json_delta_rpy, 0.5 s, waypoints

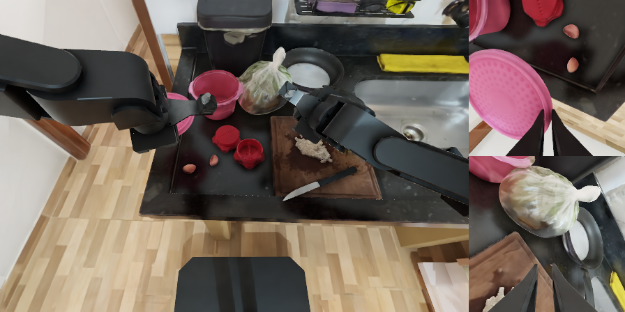R 561 -128 112, 81 17 -57, 56 -54 63, 15. L 459 165 145, 30 7 -95, -92 -25 -31, 8. Base. Camera 217 26 479, 50 1 -86, 0 -100 -1

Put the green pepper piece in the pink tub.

{"right": {"position": {"x": -17.3, "y": -53.6, "z": -1.3}, "rotation": {"roll": 5.4, "pitch": 20.4, "yaw": -19.9}, "grip": 0.60}, "left": {"position": {"x": 0.0, "y": -0.1, "z": 0.0}, "grip": 0.00}}
